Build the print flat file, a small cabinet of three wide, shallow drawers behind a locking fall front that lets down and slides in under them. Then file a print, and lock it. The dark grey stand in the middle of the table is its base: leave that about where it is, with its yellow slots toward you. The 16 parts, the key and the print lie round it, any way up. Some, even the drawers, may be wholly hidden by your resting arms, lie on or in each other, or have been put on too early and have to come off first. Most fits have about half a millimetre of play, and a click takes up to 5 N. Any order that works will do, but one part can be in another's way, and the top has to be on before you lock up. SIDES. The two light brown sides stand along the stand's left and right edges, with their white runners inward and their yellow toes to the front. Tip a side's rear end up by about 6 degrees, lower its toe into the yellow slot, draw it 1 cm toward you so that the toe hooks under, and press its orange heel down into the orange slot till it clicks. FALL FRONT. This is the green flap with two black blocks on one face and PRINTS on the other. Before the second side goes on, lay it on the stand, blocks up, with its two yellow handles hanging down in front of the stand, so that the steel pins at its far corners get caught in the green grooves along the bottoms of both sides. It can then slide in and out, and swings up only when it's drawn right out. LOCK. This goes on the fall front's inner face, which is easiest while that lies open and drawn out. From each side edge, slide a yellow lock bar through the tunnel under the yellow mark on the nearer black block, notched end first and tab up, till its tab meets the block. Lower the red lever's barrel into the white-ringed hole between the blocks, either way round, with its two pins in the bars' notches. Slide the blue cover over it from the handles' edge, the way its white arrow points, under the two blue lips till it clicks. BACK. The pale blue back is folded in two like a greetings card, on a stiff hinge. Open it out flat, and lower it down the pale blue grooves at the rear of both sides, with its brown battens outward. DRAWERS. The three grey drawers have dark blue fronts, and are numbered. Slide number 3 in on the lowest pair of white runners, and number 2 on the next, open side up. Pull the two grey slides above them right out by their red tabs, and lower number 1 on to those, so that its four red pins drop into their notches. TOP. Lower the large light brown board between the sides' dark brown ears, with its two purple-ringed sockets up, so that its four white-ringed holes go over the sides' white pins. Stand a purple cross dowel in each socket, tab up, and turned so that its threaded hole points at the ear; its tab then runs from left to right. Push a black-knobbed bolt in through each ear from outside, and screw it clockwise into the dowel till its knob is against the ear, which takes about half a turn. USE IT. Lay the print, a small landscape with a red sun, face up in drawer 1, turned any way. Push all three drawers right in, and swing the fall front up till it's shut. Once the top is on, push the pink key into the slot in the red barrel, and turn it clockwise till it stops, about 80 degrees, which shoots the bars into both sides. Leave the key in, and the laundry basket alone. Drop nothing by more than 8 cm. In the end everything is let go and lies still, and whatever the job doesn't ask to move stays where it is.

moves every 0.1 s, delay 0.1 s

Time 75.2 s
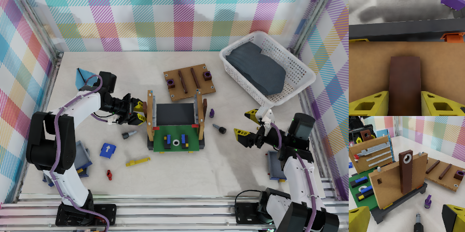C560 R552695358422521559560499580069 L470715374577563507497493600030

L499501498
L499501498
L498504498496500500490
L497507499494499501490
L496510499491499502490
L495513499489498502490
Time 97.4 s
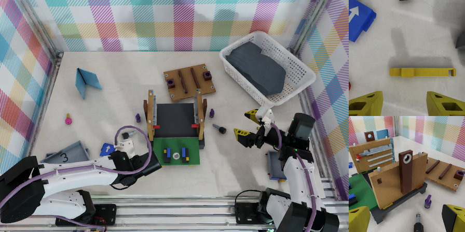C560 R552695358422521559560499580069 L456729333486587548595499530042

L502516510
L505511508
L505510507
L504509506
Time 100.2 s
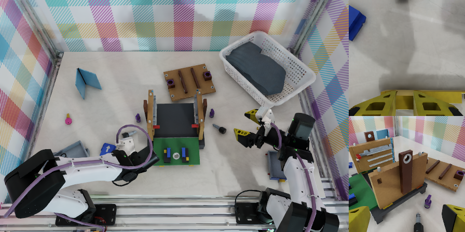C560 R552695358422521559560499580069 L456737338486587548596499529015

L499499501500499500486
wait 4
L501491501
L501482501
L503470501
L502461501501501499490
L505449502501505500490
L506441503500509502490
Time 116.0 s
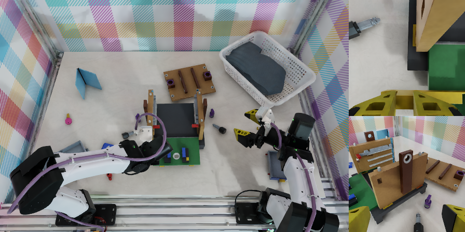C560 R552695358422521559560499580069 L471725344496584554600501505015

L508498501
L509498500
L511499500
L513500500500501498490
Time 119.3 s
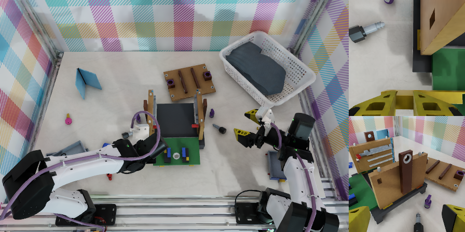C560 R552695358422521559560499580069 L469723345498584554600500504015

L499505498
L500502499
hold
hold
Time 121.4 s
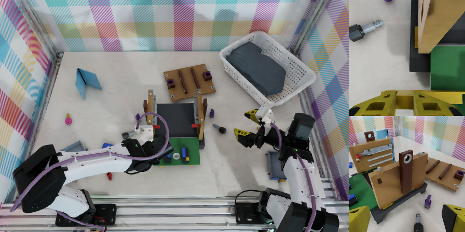C560 R552695358422521559560499580069 L470724345493584554600506505015

L520502500499502493490
L520502500499502494490
L520502500499502494490
L520502500499502494490
L520502500499502494490
L520502500499502494490
L520502500499502494490
L520502500499502494490
L520502500499502494490
L520502500499503494490
L520502500499503493490
L520502500499503493490
L520502500499502493490
L520502500499502493490
L515502500499502494490
L511502500499503494490
L508502500499503494490
L508502499499502494490
L506502499499503494490
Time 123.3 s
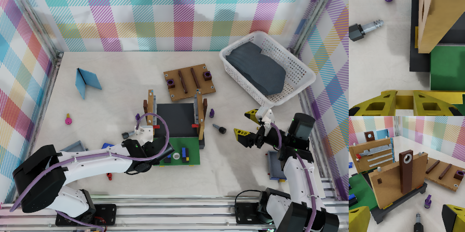C560 R552695358422521559560499580069 L470725345493583555600505506015

L503501499499503495490
L501501498499503496490
L498501498499503497490
L498500498499503498490
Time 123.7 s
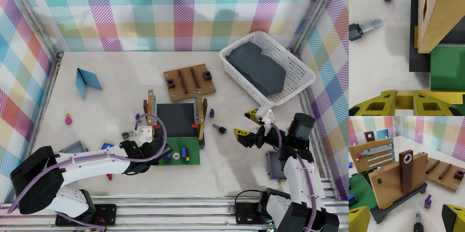C560 R552695358422521559560499580069 L470725345496583555600502505015

L499500497498502498490
L499499497
L499499497
L499499497
L499499497
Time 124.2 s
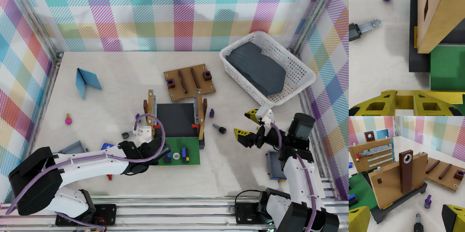C560 R552695358422521559560499580069 L470725345497583555600501505015

L498499497
L498499498
L497499499
L498499500
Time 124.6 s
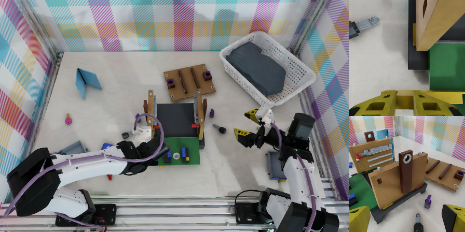C560 R552695358422521559560499580069 L470725344499584554600500503015

L498499500
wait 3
L498499501
L497499503
L499499503
L501499503
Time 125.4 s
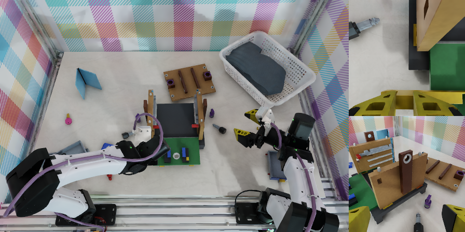C560 R552695358422521559560499580069 L470725345498584554600500503015

L503499502
L504499502
L506499502
L508499502
L510499502
L511499503
L511499504
L511498504
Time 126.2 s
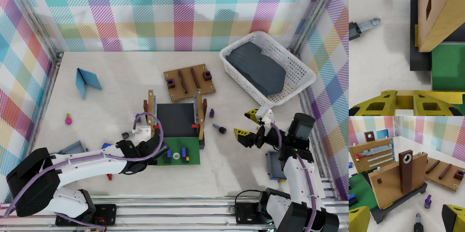C560 R552695358422521559560499580069 L470725345498585553600500503015

L509499503
L509499503
L509499503
L508499503
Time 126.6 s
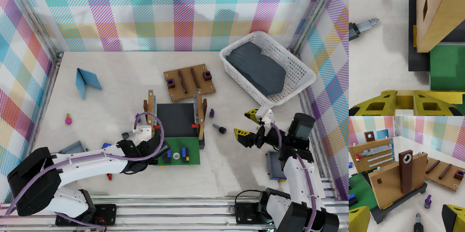C560 R552695358422521559560499580069 L471725345498585553600501503015

L506499502
L504499502
L502499502
L501499502
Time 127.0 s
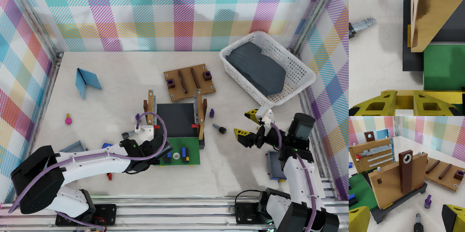C560 R552695358422521559560499580069 L472725345498585553600500503015

L500499502
L500499502
L500499502
L500499502
L500499502
L500499502
L500499502
L500499502
L502499502
L506499501
L507499501
L509499501501499498490
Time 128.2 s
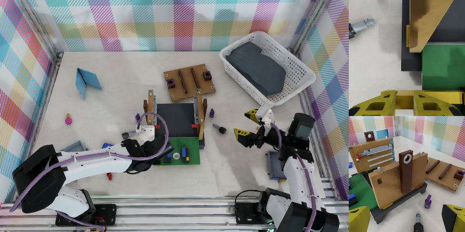C560 R552695358422521559560499580069 L473725345497584553600502503015

L509500500
L507500500
L505500500
L502500500
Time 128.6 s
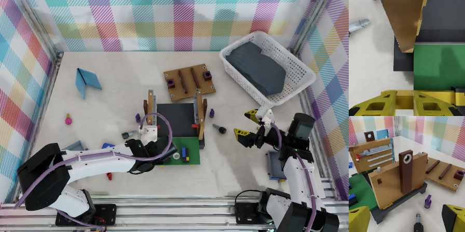C560 R552695358422521559560499580069 L475725345497584554600501504015

hold
hold
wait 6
L501500500500501499514
L501500500500501499506
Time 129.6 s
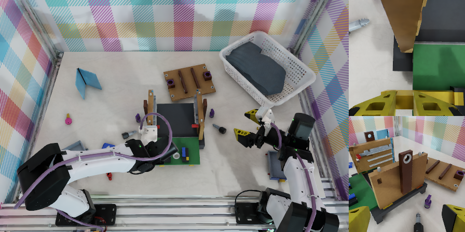C560 R552695358422521559560499580069 L475725345498584554600500504016

hold
L497501498
L496502497
L496502497
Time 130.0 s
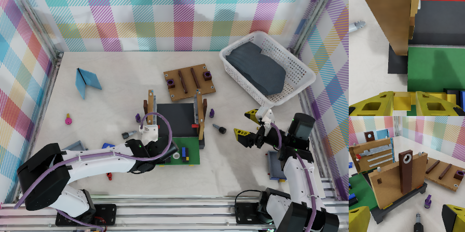C560 R552695358422521559560499580069 L477725345499583555600498504021

L496502497
L501502497
L505502497500501501500
L509502497
L513502498
L516501499
L518499501502499500500
L517497502
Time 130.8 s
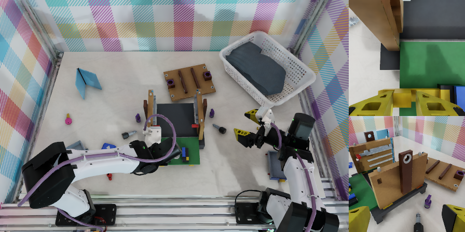C560 R552695358422521559560499580069 L480726344500584555600499502021

L514498502502498500500
L512497503502498500500
L511497503503498501500
L511498503503498501500
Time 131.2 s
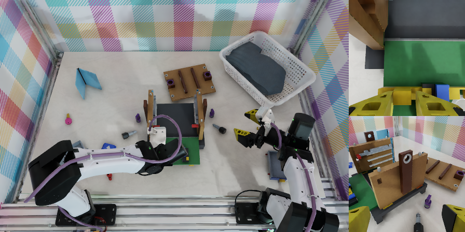C560 R552695358422521559560499580069 L483725344500583556600498503021

L512499502
L509500501
L508500501
L508500501
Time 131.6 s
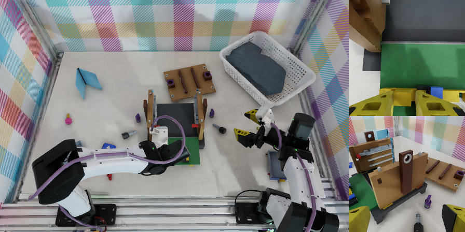C560 R552695358422521559560499580069 L484725345499582557600499503020

L508500501
L508500501
L508500501
L508501500
L506501499
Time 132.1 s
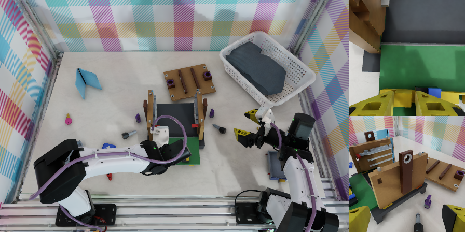C560 R552695358422521559560499580069 L485725345497582558600500504020

L506502499
L506502499
L506502499
L506502499
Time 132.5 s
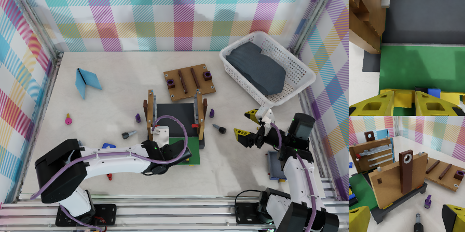C560 R552695358422521559560499580069 L485725345497581558600501505020

L506502499
L506502499
L506502499
L506502499
L506502499
L503501500500501499500
L500500500
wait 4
L500500500500500499507
L500500500500500499507
hold
L502501499
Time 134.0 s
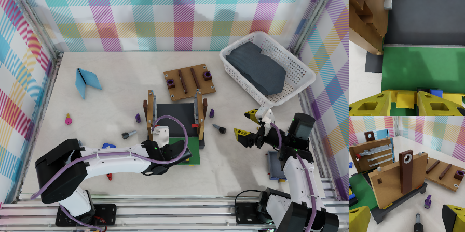C560 R552695358422521559560499580069 L484724345496581559600502505026

L502501499
L502501499
L502492497
L502484494
L502478493
L501473492
L496477493
L492482496
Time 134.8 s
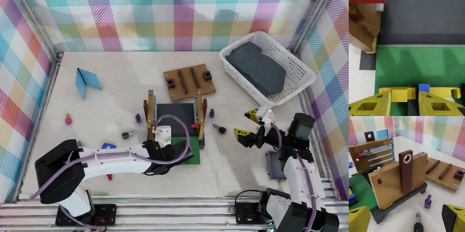C560 R552695358422521559560499580069 L488721344500581559600498503026

L489487496
L487490496499499503500
L488490497500499503500
L488490497500499503500
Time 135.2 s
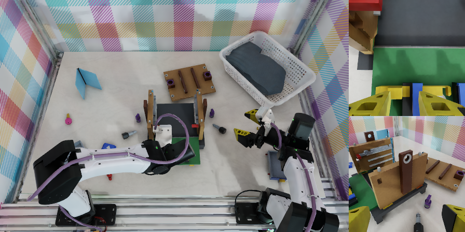C560 R552695358422521559560499580069 L488720344500581559600497503026

L489491497500499503500
L491494498500499503500
L494498499500499503500
L496500500
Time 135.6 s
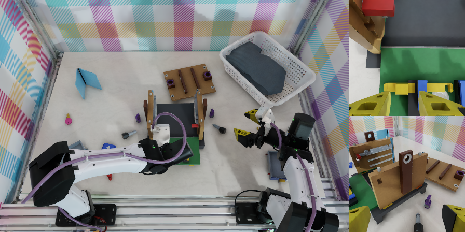C560 R552695358422521559560499580069 L486717343499581558600498504026

L498500501
hold
hold
hold
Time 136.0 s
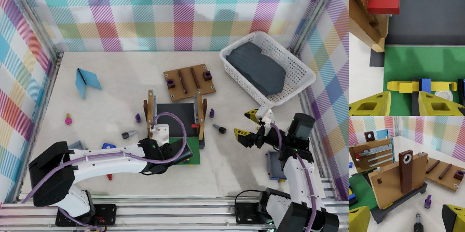C560 R552695358422521559560499580069 L485717343498582558600499504026

hold
hold
hold
hold
hold
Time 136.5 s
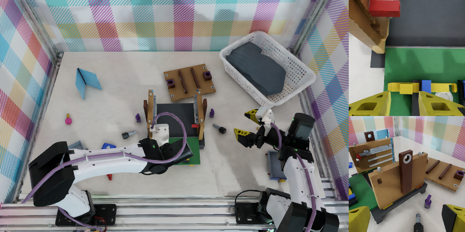C560 R552695358422521559560499580069 L485717343498581559600500504026

R514511503492509499472 L489496503491504496540
R527522506486518497472 L478491505483507493540
R543535510478528494486 L464483508479516483523
R550542511473534492500 L456481506479524477500
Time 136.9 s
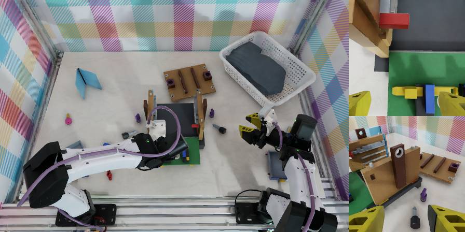C560 R558700359431528566570505571041 L479712348504585552600492505067

R556546511471538491500 L458484499488534473500
R560547511470541490500 L470486496498541470500
R564548512471544489500 L482486495512545471500
R566547512472545488500 L491480499524545470500
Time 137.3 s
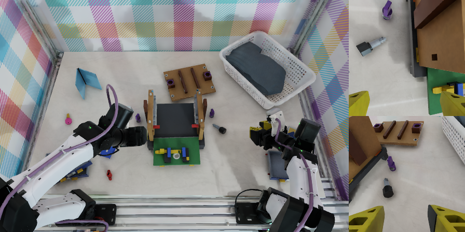C560 R574714361460553575591513540041 L457708351531585542595470491068

R566543512476545487500 L497474503535543474500
R566537513480544486500 L498469506543541477500
R558524514487537485500 L498465507550538483500
R552513516492532485500 L496463507555535487500
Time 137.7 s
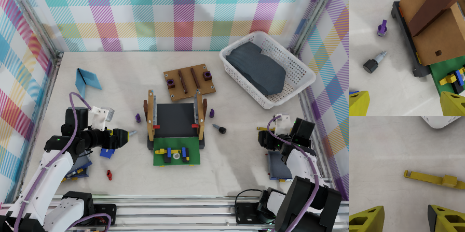C560 R589731361494577563600509499041 L447705354557564551582459459068

R538500515499522488500 L497463506556531492500
R527493514503514491500 L496463504555527496500
R518490512504509493500 L499466502549524498500
R513490511504506495500 L500469499543520500500
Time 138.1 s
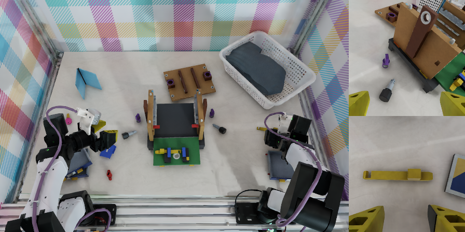C560 R596733362509580560599501484041 L441699357568538562572479434068

R510491510504504496500 L506476496531517500500
R509491511504503496500 L508484494522514499500
R507492510503502497500 L509489493515512499500
R505495507502501498500 L508494492510510498500
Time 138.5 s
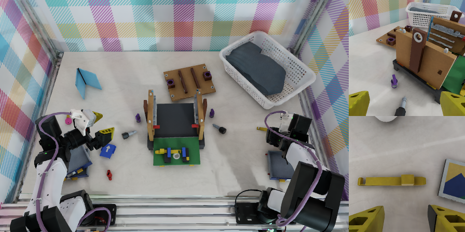C560 R598731364512578561598499481041 L441695358572527564567495426068

R502497503 L507496492508508498500
L506496492507508498500
L506496493506507498500
L505495495505506498500
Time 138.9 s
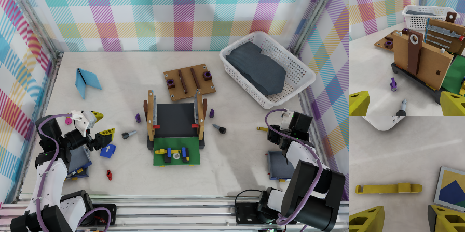C560 R599730365514577562598498481041 L442694357575524562564498423068

L505496496503504498500
L503498497501503498500
L501499498
hold
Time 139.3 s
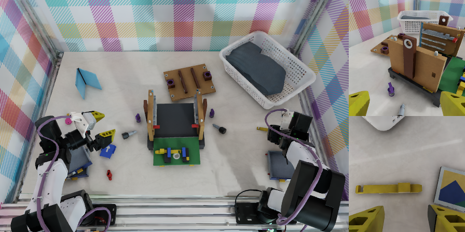C560 R599730365514577562598498481041 L443693356578520559561500421068

hold
hold
hold
R500507505
R500513510501500501500
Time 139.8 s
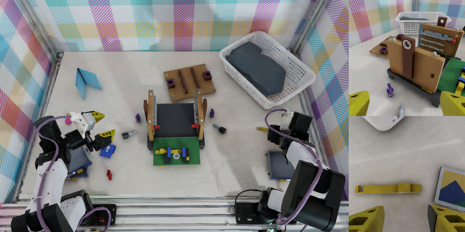C560 R599731365514578562598498481041 L443693356578520559561500420068

R501516514
R502512515
R502505513504500500500
R502503512504501499500
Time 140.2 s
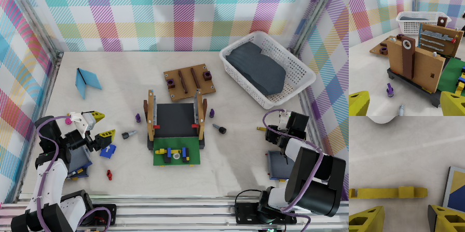C560 R599736368512579560598499481041 L443693356578520559561499420068

R503503511504501499500
R502505510
R502506509
R502505509
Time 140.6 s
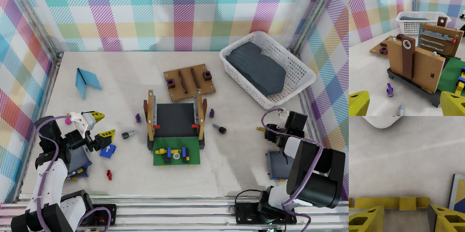C560 R599738370512578562598500481041 L443693356578520559561499420068

R503505508
R503502507
R503499506
R502498505
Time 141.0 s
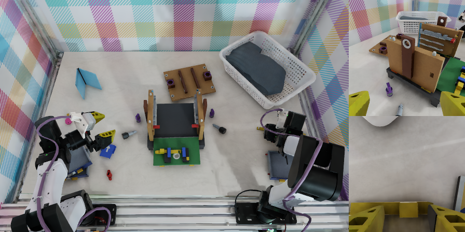C560 R599739371512578562598500481041 L443693356578520559561498420068

R502498504
R502499503
R502499503
R501500502
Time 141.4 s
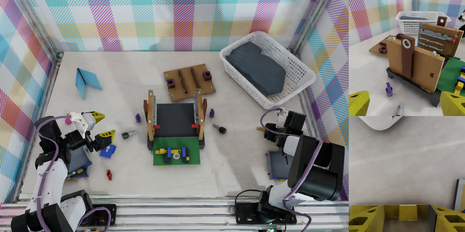C560 R599739372512577563598500481041 L443693356578520559561498420068

hold
hold
hold
hold
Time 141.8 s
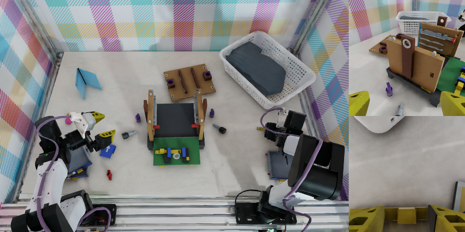C560 R599739372513576563598499480041 L443693356578521559561498421068

hold
R500501499499500500460
R500501500499500500460
R500501499499500501482
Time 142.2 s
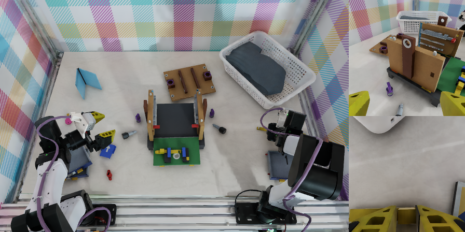C560 R599739372513576563598499480015 L443694356578521559561498421068

R500500499499499501485
R500501499499499501485
R500500499499500500485
R499501498
R499502498
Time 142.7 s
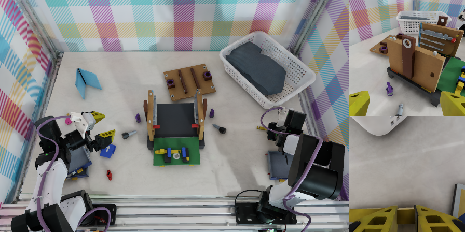C560 R600739373513576563598499480015 L443694356578521559561498421068

R499502498
R499502498
R499501498
hold
hold
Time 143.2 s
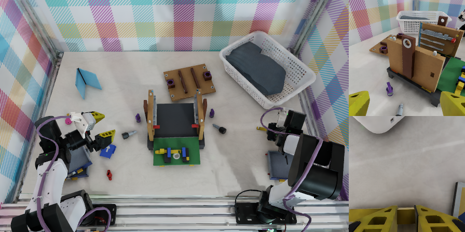C560 R599739372513577563598499480015 L443694356578521559561498421068

hold
R500491499
R500482499
R493473496500499500490
R487466494502498500490
R467471483502496500490
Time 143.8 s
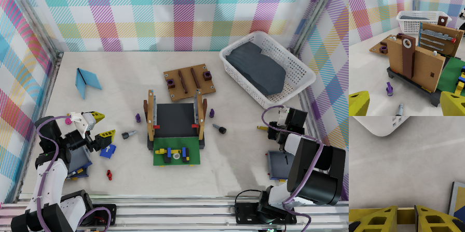C560 R598733372512577563598499482015 L443694356578521559561498421068

R451480472501496500490
R438489462499496501490
R435499453496498502490
R440502451495501501490
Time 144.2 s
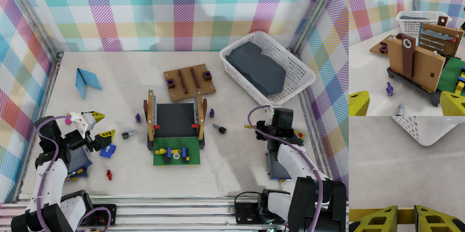C560 R577723366504573568600499495015 L443693356578521559561499421068

R444502451495503500490
R449502452495505499490
R453502454495507499490
R457496459498508498490
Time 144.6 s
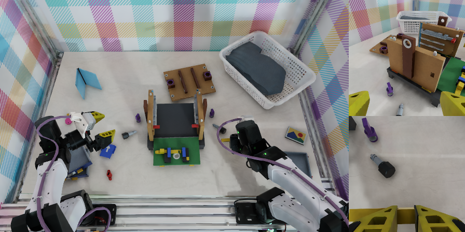C560 R551723350495577564600500508015 L443693356578521559561499421068

R458488467501509499490
R467488475503511499490
R475490481503511499490
R489497490503511499490
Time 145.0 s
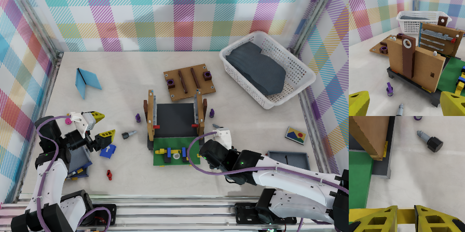C560 R533720339494578562599499511015 L443693356578521559561499421068

R496502496504510499490
R503508500504508499490
R503511502503506498490
R503513504503505499490
